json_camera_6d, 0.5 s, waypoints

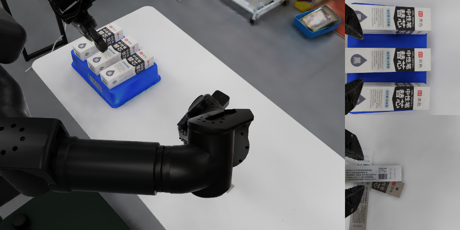R 87 122 1176, 12 45 88, 77 52 -37, 45. L -260 -236 1299, 18 44 88, 67 60 -44, 69. Camera 1064, 1 -60 -80
{"right": {"position": [0.087, 0.122, 1.176], "rotation": [0.625, -0.727, 0.285, 0.771, 0.516, -0.373], "gripper": 0.045}, "left": {"position": [-0.260, -0.236, 1.299], "rotation": [0.721, -0.667, 0.185, 0.668, 0.600, -0.440], "gripper": 0.069}}

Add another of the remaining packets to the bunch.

{"right": {"position": [0.101, 0.131, 1.209], "rotation": [0.622, -0.731, 0.281, 0.771, 0.511, -0.379], "gripper": 0.046}, "left": {"position": [-0.260, -0.237, 1.299], "rotation": [0.722, -0.667, 0.184, 0.668, 0.601, -0.440], "gripper": 0.069}}
